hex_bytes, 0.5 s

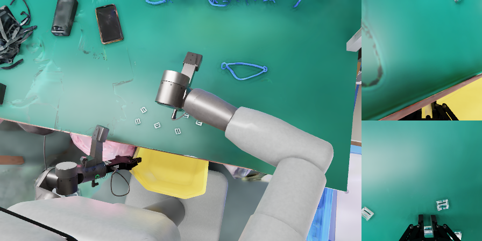R -79 863 240, 3 99 10, 94 0 -34, 12. L -274 964 79, 63 73 26, 77 -55 -33, 14. Camera 873, -11 97 22, 99 12 0

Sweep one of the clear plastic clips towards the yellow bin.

5047BA79A80E84C77DD118047FE7FF800800800FFF
